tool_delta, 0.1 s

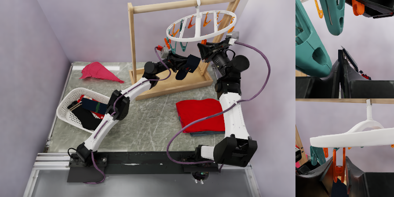R 255 481 585, -48 -28 83, 87 1 50, 19. L 225 597 604, 82 -57 3, 3 -1 -100, 7. Camera 957, 2 85 52, 100 -2 0

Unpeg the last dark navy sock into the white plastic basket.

R499500500500499501481 L496501495500501501493
